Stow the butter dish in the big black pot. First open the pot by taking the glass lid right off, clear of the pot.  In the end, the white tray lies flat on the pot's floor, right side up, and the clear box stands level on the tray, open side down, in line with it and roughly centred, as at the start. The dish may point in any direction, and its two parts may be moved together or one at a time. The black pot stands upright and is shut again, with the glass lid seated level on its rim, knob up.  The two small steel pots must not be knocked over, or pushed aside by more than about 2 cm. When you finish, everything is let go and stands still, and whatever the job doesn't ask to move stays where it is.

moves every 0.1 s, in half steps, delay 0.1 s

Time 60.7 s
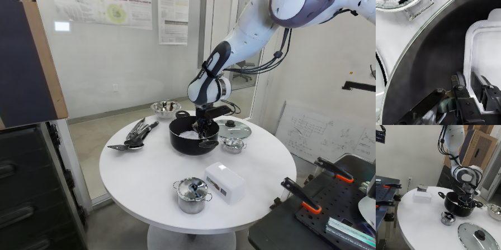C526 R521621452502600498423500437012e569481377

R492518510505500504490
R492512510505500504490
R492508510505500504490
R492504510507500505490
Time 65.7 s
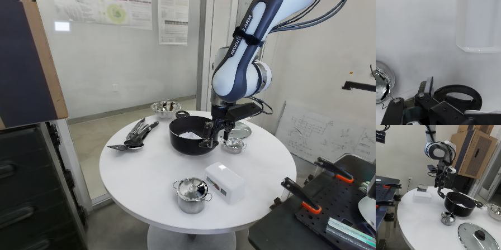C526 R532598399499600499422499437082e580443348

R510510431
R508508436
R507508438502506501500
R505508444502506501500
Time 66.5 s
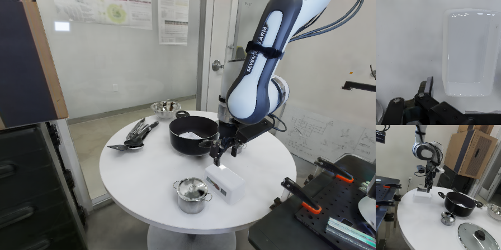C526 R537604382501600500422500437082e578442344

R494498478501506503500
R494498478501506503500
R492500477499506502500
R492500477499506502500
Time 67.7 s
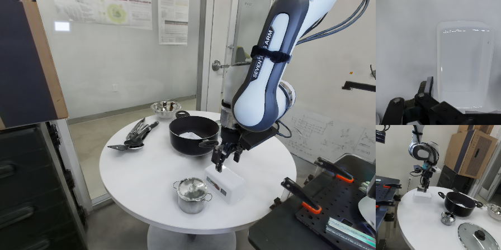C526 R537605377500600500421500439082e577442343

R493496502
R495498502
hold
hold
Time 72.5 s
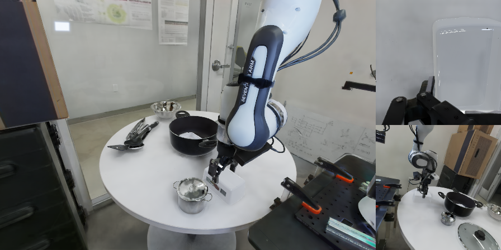C526 R536618377500600500421500439079e568453350

R504498501
hold
R502474501
R500448500
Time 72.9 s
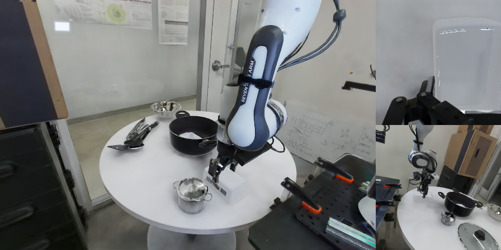C526 R536618377500600500421500439079e569452349

R497406507
R495372513
R495348519
R496338522
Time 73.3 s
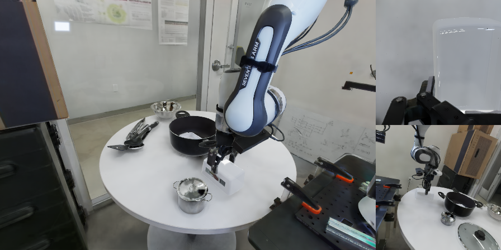C526 R534607380501600500420501440079e575445345

R499344523
R501354524500498500490
R497376540
R491396557
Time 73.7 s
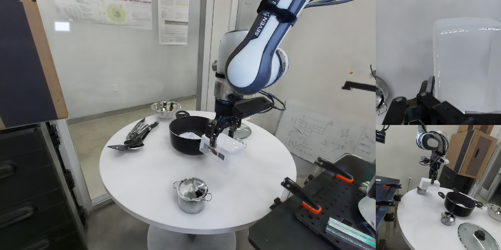C526 R532584385499600499421499439079e590434337

R483436577
R476472594
R473500601504498495490
R471520607502496494490
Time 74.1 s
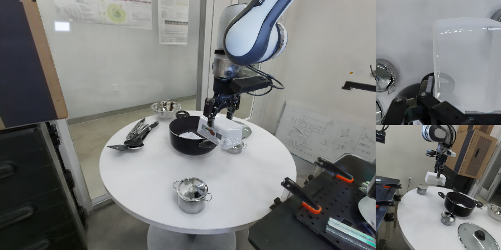C526 R529572393497600499420497440079e597431335

R467534612502496494490
R462542614500496494490
R470540589500496496490
R466542588
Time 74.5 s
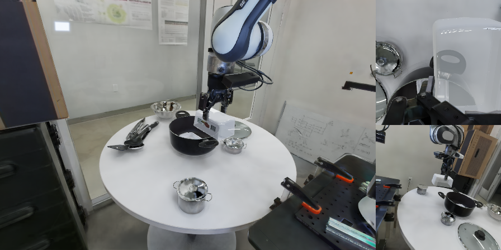C526 R526572406498600500421499439079e591434340

R463542589
R460542598
R466538581
R465542583
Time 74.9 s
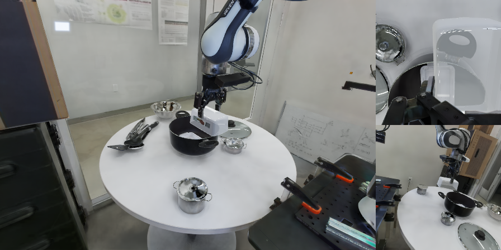C526 R522575417499600501421499439079e584439346

R461544588
R458546597
R464542581
R466544581
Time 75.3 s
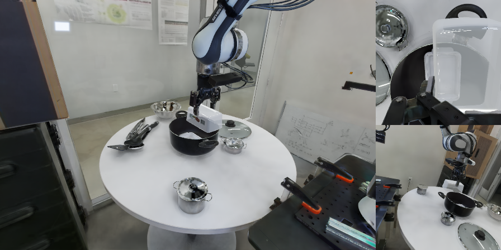C526 R519577428499600501421500439079e579445351

R468544576
R466542575
R469542569
R472540560
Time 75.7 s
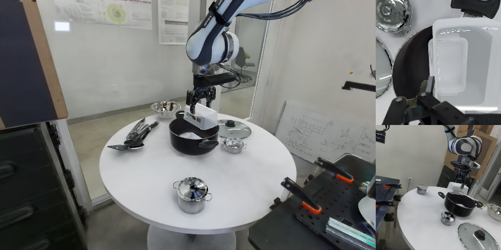C526 R515579437500600501421500439079e576450356

R475538553
R481536544
R483534538
R484532535
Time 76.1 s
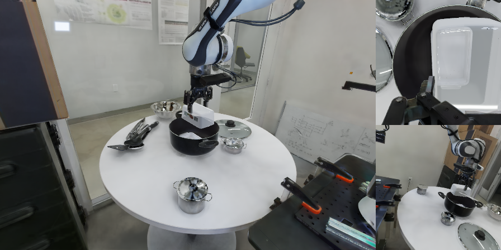C526 R513581443500600501421501439079e573455360

R485532533
R485532533
R488532532
R490530526
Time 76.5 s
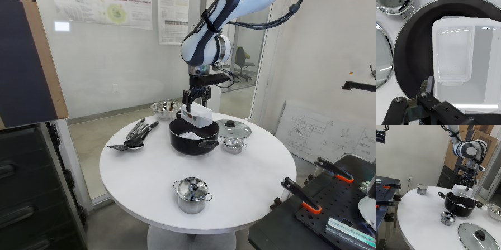C526 R512582446500600501421501439079e572457362

R492530520
R494528515
R493528512
R496524511
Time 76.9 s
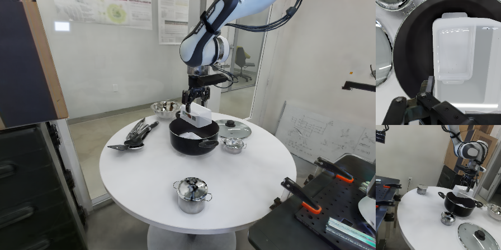C526 R511583447500600500421500438079e572459363

R496518509
R498508506
hold
R499494497
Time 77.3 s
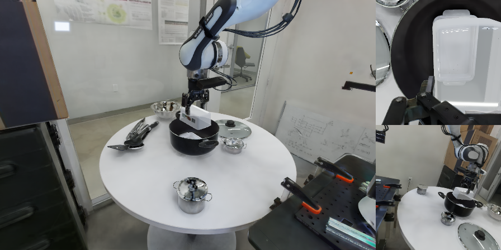C526 R511586449500600500421500438079e571462365

R501494496
R501494496
R504496495
R504496495
R504496495
R504496495
R504496495
R504496495
R501520496
R501546498
R500574500
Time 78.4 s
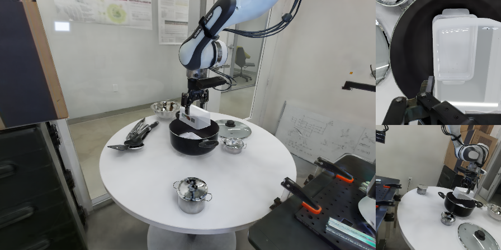C526 R510586449500600499422500438079e571462365

R496598505501500503490
R491606512
R489602517504502506490
R488586521504502506490
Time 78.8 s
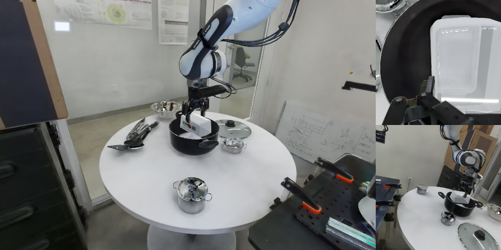C526 R512597446501600498422499438079e569466367

R484570524504500506490
R483556526504500506490
R482546525505500504490
R482542523505500504490
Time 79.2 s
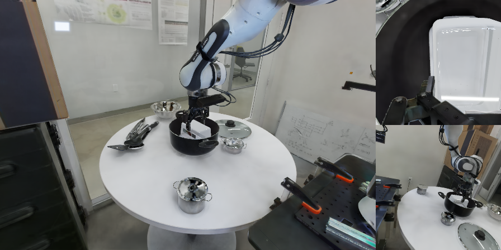C526 R512605446501600497421499438079e568471370

R482534523507500505490
R483534521506500507490
R486536520504500506490
R486532520505500504490
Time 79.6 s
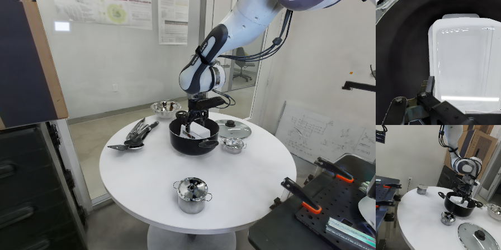C526 R512608447501600497421499438079e567474370

R488532521505500504490
R485534522505500504490
R486530520505500504490
R486528520505500504490
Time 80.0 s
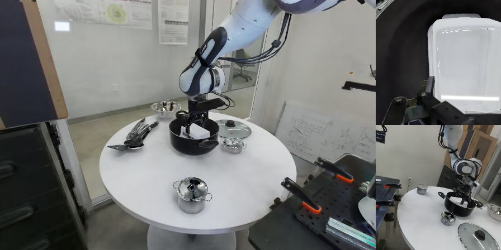C526 R512610447501600497421499438079e567475371

R488524521507500505490
R488520521506500507490
R488520521504500506490
R488518519505500504490
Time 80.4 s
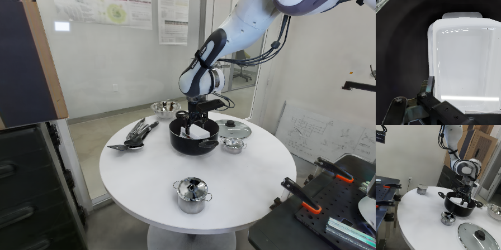C526 R511611447500600498421499438079e566476371

R490518515
R491514512
R493508506
R497502503
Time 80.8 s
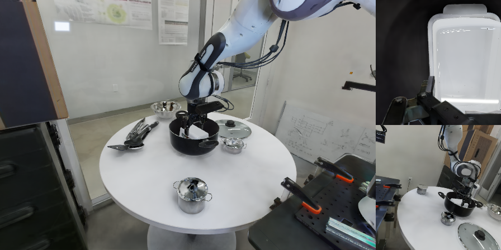C526 R510613449499600500421499438079e566478372

hold
hold
hold
hold
R501498498500500500514
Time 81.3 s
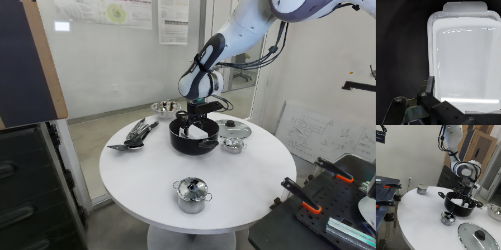C526 R510613449499600500421499438079e566479372

hold
hold
hold
hold
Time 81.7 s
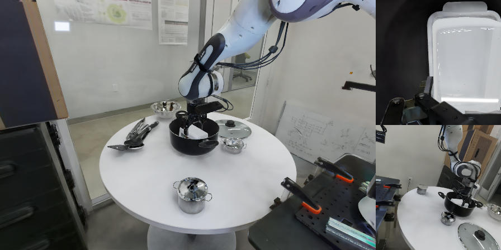C526 R510613449499600500421499438082e566478372

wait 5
R503476499
R503454499
R513418505
R524390509498502499500
R553394519497508497500
R577410524495512496500
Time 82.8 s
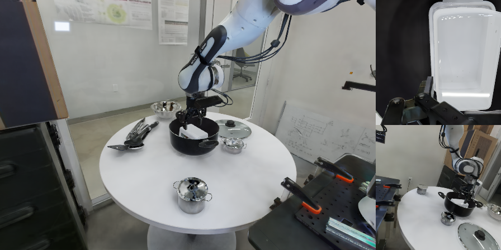C526 R508605453496600502421498439082e568474372

R584434522494512493500
R591462525494514493500
R592480529494514493500
R589488530494514493500
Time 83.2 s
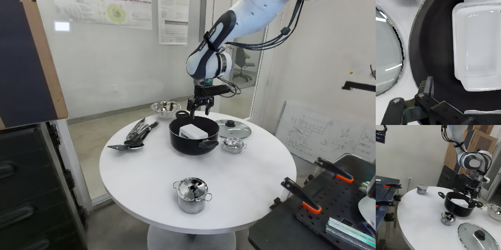C526 R518595460497600502417499444082e573468372

R589492535493514495500
R588490539495514496500
R585490540495512496500
R584492544495512496500
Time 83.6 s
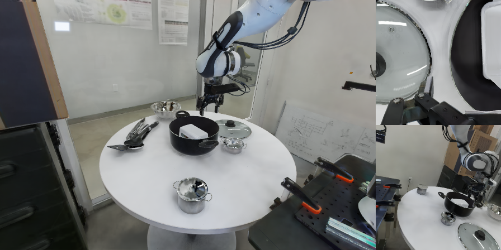C526 R531595468498600502413499451082e577468375

R581494545495512496500
R578494548494514498500
R575502551494514498500
R575510555495514496500
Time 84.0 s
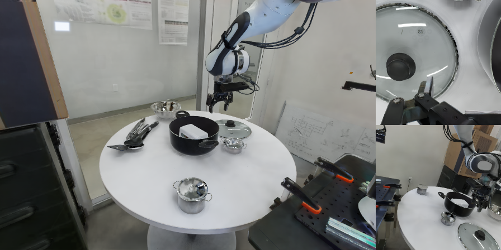C526 R543594475498600502410499457082e582468379

R573518556495512496500
R567526554495512496500
R558528549495510496500
R548528542495510496500
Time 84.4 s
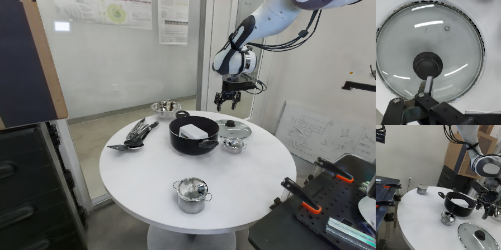C526 R555596483498600502407499463082e585471383

R538524534495508496500
R530520529495506496500
R523516524495506496500
R518512520495504496500
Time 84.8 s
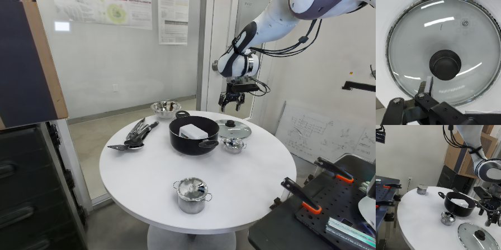C526 R561600487499600502406500467082e587476386

R517510517497504497500
R516510515497504497500
R518510514497504497500
R518510514495504496500
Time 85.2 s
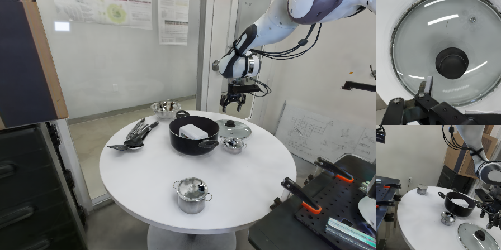C526 R563601490499600502405500468082e588478387

R515508512494504498500
R512506509
R506504507
R503502503
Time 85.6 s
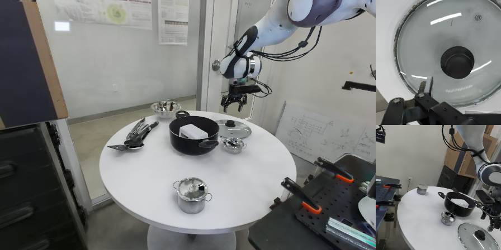C526 R565602491499600502405499470082e589479388

hold
hold
hold
R503502503
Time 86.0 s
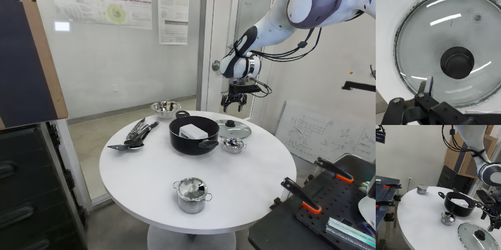C526 R565602491499600500405499470082e589480388

R504502501
R502526501
R501544498
R501544498
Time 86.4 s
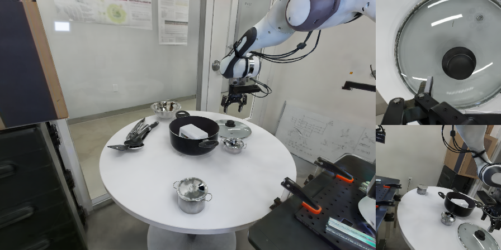C526 R566603491500600499405499470082e589482389

R499546502
R499542508
R498538510
R497534512
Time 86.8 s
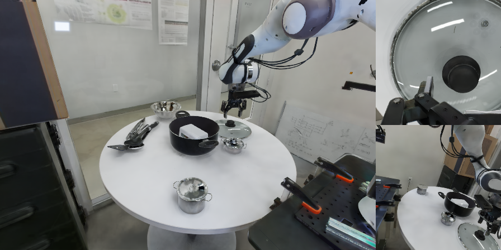C526 R566610490501600497405500469082e588486390

R497526512506502500500
R495522513506502500500
R495518513506502502500
R496518511506502502500
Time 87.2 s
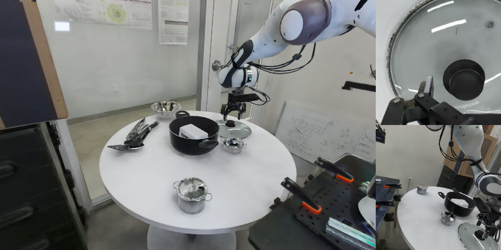C526 R566614490501600497405500469082e588490391

R497520512506502502500
R497518512506502502500
R496512511507502503500
R496508511507502503500
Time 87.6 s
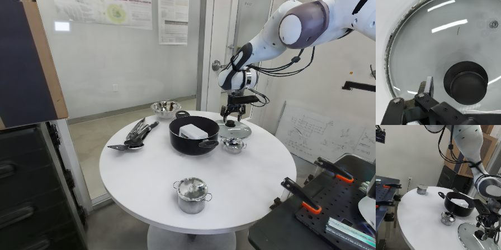C526 R566617490502600497405501469082e588492391

R494502509507502503500
R494500509506502502500
R494500509506502502500
R494500509506502502500
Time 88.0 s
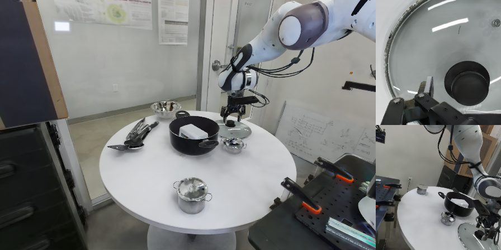C526 R566618490502600497405501469082e588492392

R496500505
hold
hold
R501500496
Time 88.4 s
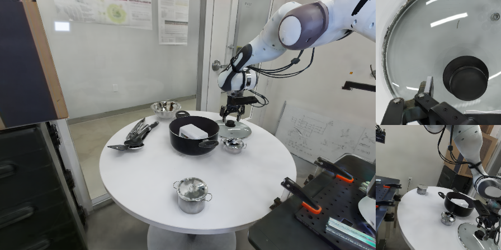C526 R565618492501600500405500469082e588492392

R504500495
R504500495
R504498495
R501498496
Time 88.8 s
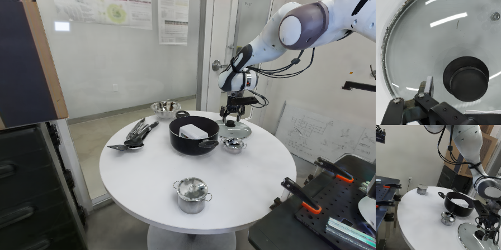C526 R565618492500600500405500470082e588492392

R501496496
R501496498
R501494498
R501494498500500500460
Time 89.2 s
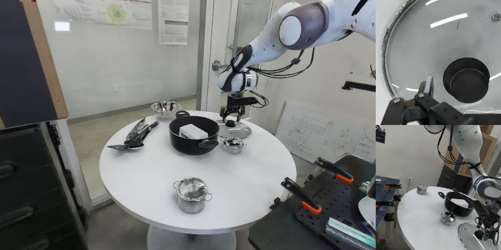C526 R566618491501600500405501470082e588492392

R501494498500500500460
R501496498500500500460
R501496498500500500460
R501498498500500500460
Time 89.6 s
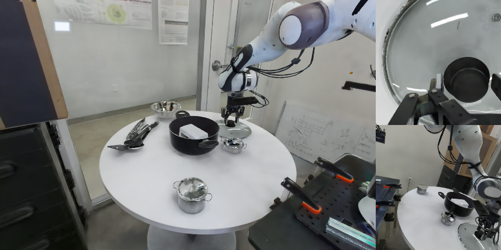C526 R566618492501600500405501470056e588492392

R501498498500500500460
R501500498500500500460
R501500498500500500460
R500500500498500499460
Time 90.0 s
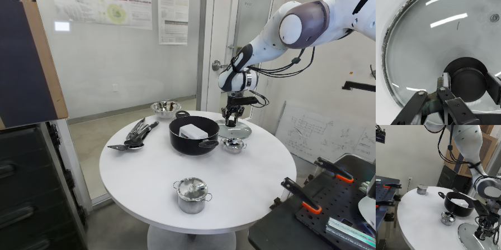C526 R566618491501600500405501470045e588492392

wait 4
R500472500
R500446500
R500398500
R500354500
R499326497
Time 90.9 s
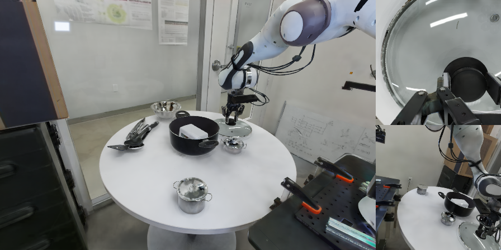C526 R565613492501600500405501470045e589489391

R501360492
R503362488
R486378471498498499490
R467378459499494497490
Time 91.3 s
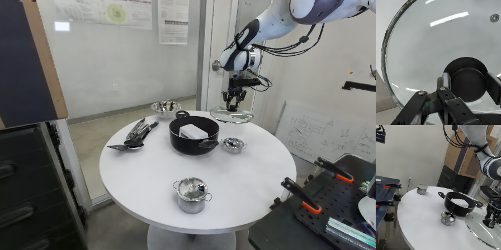C526 R565593493500600500405500470045e590476387

R446400445501490498490
R433422435501486498490
R429442429498486499490
R430460427498486499490
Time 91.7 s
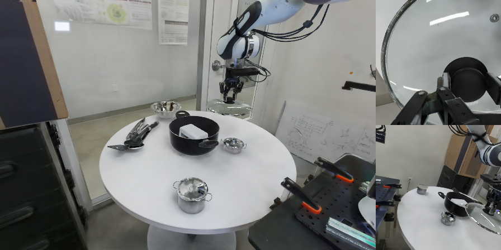C526 R557581486500600500407500464045e588467382

R430468432500486500490
R431470434500484500490
R447472454502488501490
R444472457504488501490
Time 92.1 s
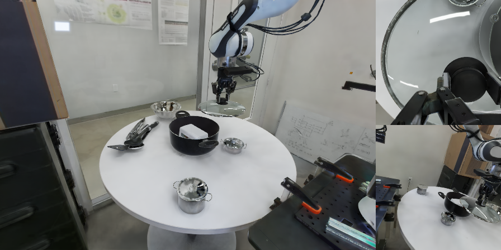C526 R545579476502600497410500457045e585462377

R441474458504488501490
R431476452506488502490
R442478462505490504490
R438480461505490504490
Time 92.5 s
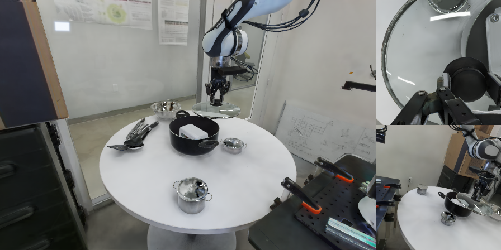C526 R537578468503600496413500451045e583460373

R436480460505488504490
R429480455506486502490
R440478466506488502490
R438486465505488504490
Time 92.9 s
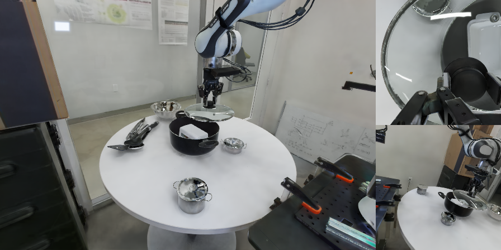C526 R527578460503600496416500445045e580459370

R443492469505488504490
R447498471505490504490
R452500475505490504490
R457498483507492505490
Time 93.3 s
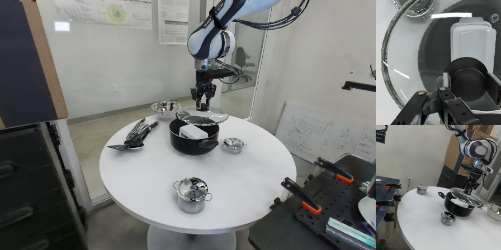C526 R519579453503600496420500440045e578459368

R465498491507494505490
R471498497507496503490
R476498501506498502490
R477498504505498504490
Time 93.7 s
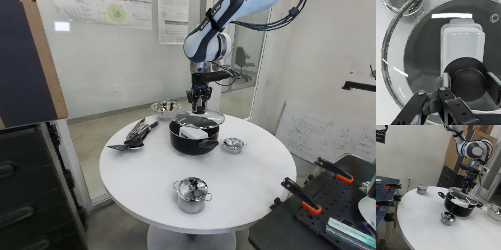C526 R515581449503600496422500437045e576459367

R474500505505498504490
R474502507505498504490
R474502507505498504490
R477502510505498504490
